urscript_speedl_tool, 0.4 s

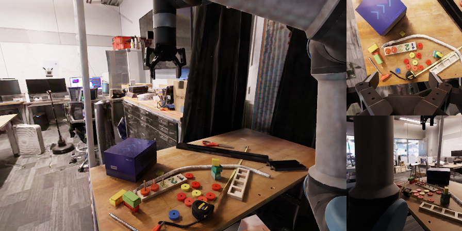R -26 18 633, -1 100 5, 93 -1 38, 85. Camera 471, -1 24 97, 100 3 0

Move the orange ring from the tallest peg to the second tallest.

speedl(in_tool([0.056, -0.009, 0.076, 0.00, -0.08, 0.11]), a=5)
rq_move(0)
